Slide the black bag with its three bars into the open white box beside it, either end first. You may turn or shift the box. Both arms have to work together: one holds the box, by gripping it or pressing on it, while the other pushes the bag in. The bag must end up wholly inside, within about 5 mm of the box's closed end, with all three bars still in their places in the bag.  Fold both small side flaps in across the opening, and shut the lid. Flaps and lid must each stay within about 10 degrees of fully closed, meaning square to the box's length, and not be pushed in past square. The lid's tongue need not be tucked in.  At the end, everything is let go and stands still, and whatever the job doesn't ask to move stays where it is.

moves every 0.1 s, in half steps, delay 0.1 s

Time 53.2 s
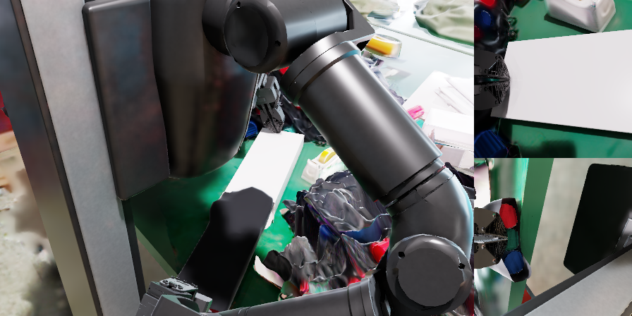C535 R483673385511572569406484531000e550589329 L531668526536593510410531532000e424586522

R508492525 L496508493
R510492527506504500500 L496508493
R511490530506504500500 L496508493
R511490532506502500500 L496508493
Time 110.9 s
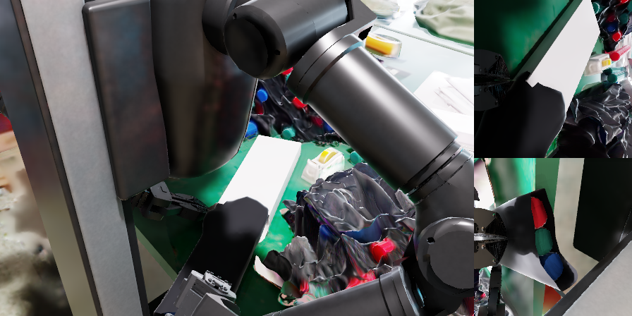C535 R487669390498566575412463530000e557585331 L486675449579554530535500406001e378593471

R514520487495500495500 L513500532
R514522487495500495500 L514500536
R514522487493500494500 L513500538
R514522487493500494500 L515498541
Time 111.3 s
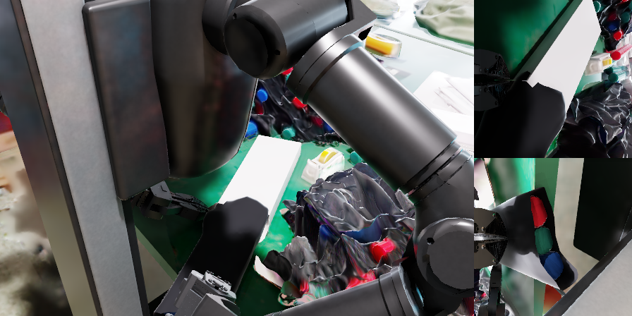C535 R487669390497565576412462530000e557585331 L486675449579555529535499406001e378592472

R514520487493500494500 L516498543504496499500
R514520487493500494500 L517498546504496499500
R514522487493500494500 L517498546507496498499
R514522487493500494500 L516498545507494498499
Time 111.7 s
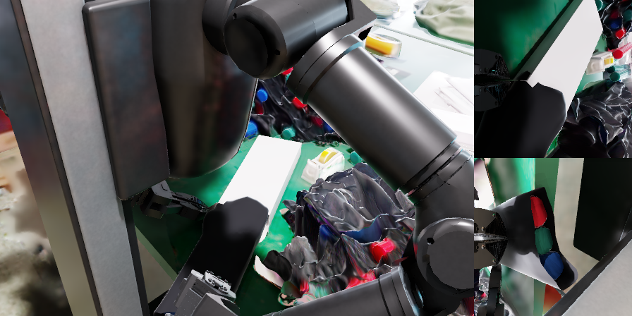C535 R487669390498565576412462530000e557585331 L486675449579556527534498406002e378592473

R500500500500500500500 L500500500500500500499
L500500500
R502502499 L499500498
R502504499
R502490499
R503476497
R525478541
R543490585
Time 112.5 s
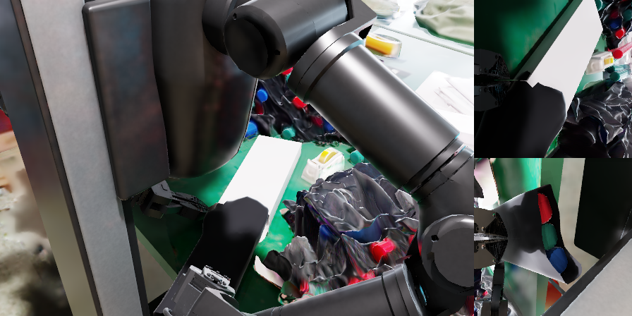C535 R487666392496567574412463529000e559583331 L486676449579555527534498406002e378592473

R554490614
R553490616500502498500
R553492616
R551490618
